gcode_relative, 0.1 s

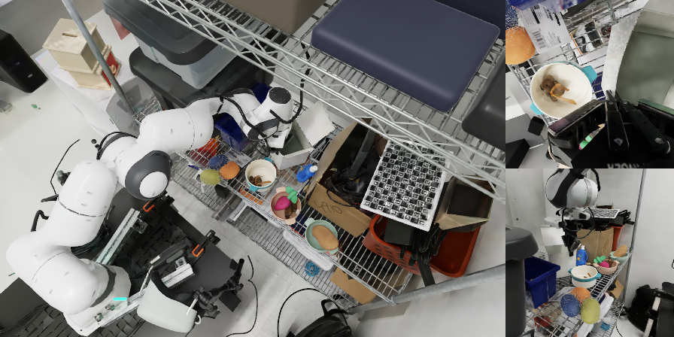R 760 -91 127, 2 -1 -100, 96 -27 2, 4. Camera 238 -465 1251, 32 31 -89, 67 -74 -2

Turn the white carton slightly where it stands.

G91 G1 X0.0 Y0.0 Z0.0 A-0.1 B-0.1 C0.0 S0.0
